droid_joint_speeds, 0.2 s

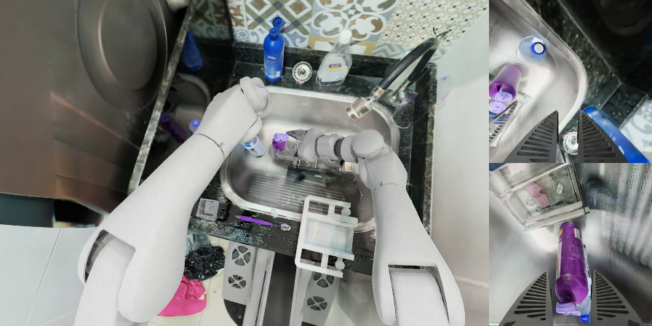R joints 40 18 168 -63 -25 -19 -51, 657 85 163, 19 66 -73, -96 27 0, 77. L joints -62 3 164 -69 63 -30 20, 749 174 304, 52 -2 -85, 69 60 41, 35. Camera 354 65 1027, 23 16 -96, 22 -97 -11

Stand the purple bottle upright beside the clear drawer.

[0.16, -0.03, 0.00, -0.20, -0.02, -0.08, -0.04, 0.35, 0.00, 0.00, 0.00, 0.00, 0.00, 0.00, 0.00, 0.70]
